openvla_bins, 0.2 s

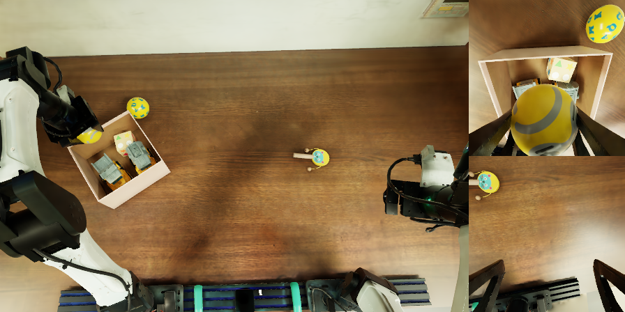R 374 91 605, 13 10 99, 99 8 -13, 95. L -352 -54 700, 12 28 95, 80 -59 8, 48. Camera 792, 0 -36 -93

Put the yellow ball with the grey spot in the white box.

128 128 128 128 128 128 255 124 132 126 123 105 138 15
